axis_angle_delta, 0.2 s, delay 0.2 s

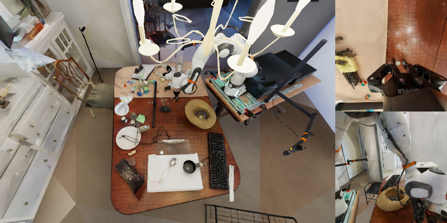R 510 -214 20, -1 1 -100, 35 94 0, 31. Camera 991 578 1195, -24 -49 -84, -90 43 0

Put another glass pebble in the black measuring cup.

position: 0.7 -0.3 -0.6; rotation: -0.35 -0.93 -0.03 0.8; gripper: 3.1
